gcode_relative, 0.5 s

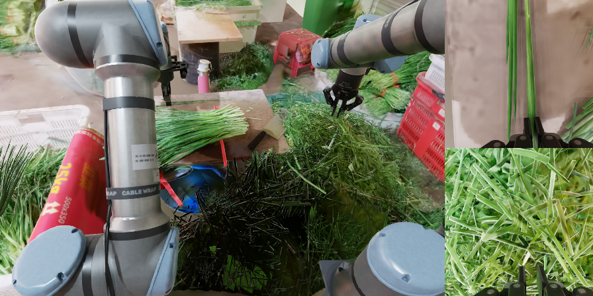R 570 -400 96, -1 0 -100, -57 -82 0, 15. L 757 238 17, -1 0 -100, -99 -14 1, 7. Camera -188 23 658, 72 -1 -69, -1 -100 0

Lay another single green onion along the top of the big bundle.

T1 G91 G1 X0.0 Y0.0 Z0.0 A0.0 B0.0 C0.0 S14.7
T2 G91 G1 X-50.2 Y-14.2 Z59.0 A0.0 B0.0 C0.0 S6.2
